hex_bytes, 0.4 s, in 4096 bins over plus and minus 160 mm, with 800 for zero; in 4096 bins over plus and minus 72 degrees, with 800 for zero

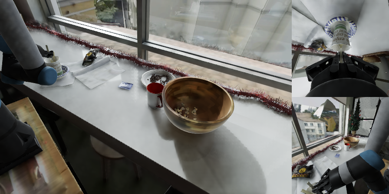R -547 432 816, -8 59 80, -100 -1 -9, 9. Camera 587, 1 67 74, 100 -2 0

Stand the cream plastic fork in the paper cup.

8CB7FA891800800800FFF
